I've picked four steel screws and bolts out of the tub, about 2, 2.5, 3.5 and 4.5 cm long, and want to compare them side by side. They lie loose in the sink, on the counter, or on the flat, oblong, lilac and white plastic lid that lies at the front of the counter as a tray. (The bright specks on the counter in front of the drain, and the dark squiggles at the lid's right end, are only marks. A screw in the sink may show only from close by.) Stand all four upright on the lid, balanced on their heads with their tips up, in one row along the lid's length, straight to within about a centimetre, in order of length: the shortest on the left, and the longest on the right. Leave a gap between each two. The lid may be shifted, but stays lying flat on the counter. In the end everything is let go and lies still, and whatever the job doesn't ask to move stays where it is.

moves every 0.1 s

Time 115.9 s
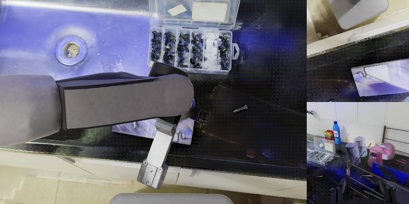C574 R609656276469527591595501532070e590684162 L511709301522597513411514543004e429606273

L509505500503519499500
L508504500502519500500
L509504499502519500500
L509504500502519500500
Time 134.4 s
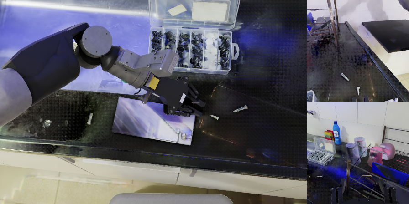C574 R609656276469527591595501532070e590684162 L517709304581546463459499409016e413639278

L502497501
L502497501
L501498500
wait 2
L506503499
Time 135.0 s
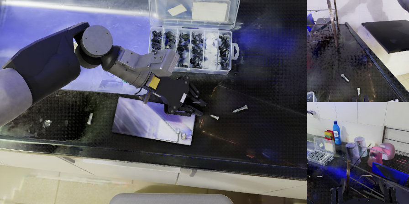C574 R609656276469527591595501532070e590684162 L517709304581545463459500409016e413639278

L511507497
L515511494
L515513493
L512512494
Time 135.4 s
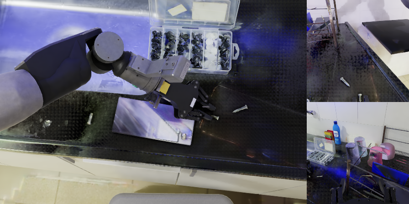C574 R609656276469527591595501532070e590684162 L523712302581545463459500409016e416641280

L509510496
L505508498
L503506498
L501505499500499500492
